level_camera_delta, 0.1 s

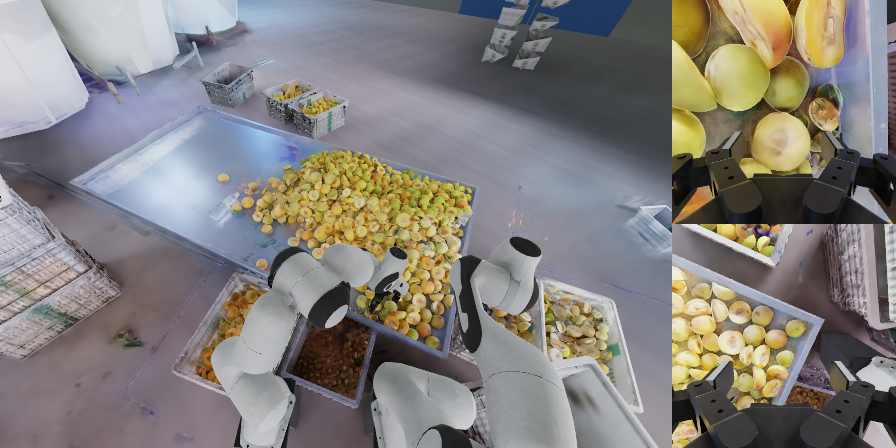R 455 828 363, -1 100 0, -5 0 -100, 85. L 204 1114 486, -12 98 -15, -57 -19 -80, 69. Camera 1545, 2 76 64, 100 -2 0

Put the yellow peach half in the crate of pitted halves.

R500500500 L499506502501501501501
